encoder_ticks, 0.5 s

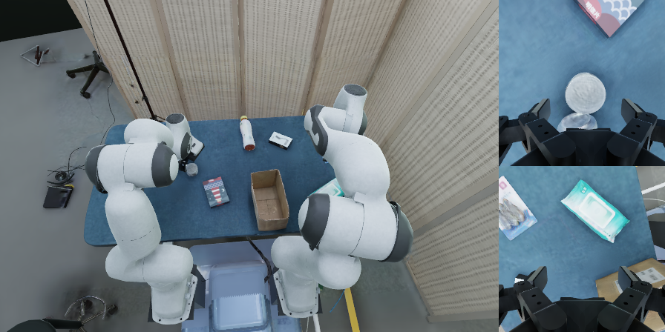R joints -9 -18 -9 -137 -3 119 47, 424 -390 304, 0 1 -100, -95 31 0, 85. L joints -5 18 1 -131 -1 149 70, 529 214 79, 0 0 -100, -88 48 0, 85. Camera -197 -32 1198, 53 -4 -85, -4 -100 1
1945,1845,1945,494,2019,3401,2582,85,1989,2250,2062,552,2040,3747,2847,85

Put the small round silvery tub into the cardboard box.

1945,1845,1945,494,2019,3401,2582,85,1992,2326,2058,560,2037,3814,2849,85
